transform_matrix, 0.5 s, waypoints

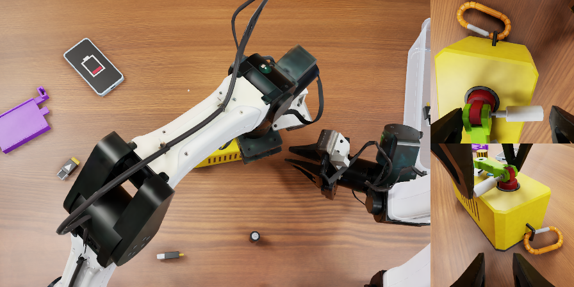R 271 -124 59, 38 89 -27, 92 -39 0, 21. L 302 -37 90, 10 2 -100, -93 -34 -10, 63. Camera 19 35 906, 31 -2 -95, -1 -100 1
right matrix: 0.109 0.921 0.375 0.271 0.247 -0.391 0.887 -0.124 0.963 -0.004 -0.270 0.059; gripper: 0.021
left matrix: 0.343 -0.934 0.096 0.302 -0.939 -0.343 0.022 -0.037 0.012 -0.098 -0.995 0.090; gripper: 0.063

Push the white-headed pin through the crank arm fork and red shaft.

right matrix: 0.112 0.920 0.375 0.271 0.247 -0.391 0.887 -0.124 0.962 -0.006 -0.271 0.059; gripper: 0.020
left matrix: 0.358 -0.933 0.035 0.306 -0.934 -0.358 0.014 -0.037 -0.001 -0.037 -0.999 0.090; gripper: 0.054
